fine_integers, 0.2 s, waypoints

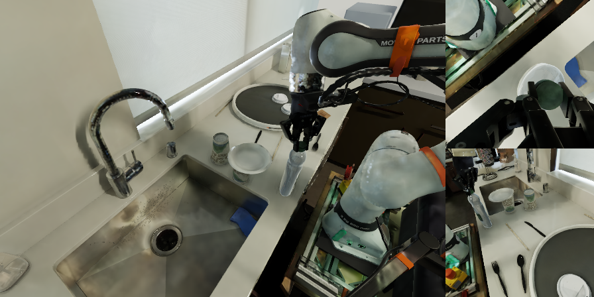R 222 35 386, -23 20 -95, 65 76 0, 28. Camera 138 558 824, 42 -59 -68, -81 -58 0
22166,3459,38642,-9781,-26719,-1501,2837

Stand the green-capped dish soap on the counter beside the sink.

22166,3459,38642,-9761,-26665,-1503,4629
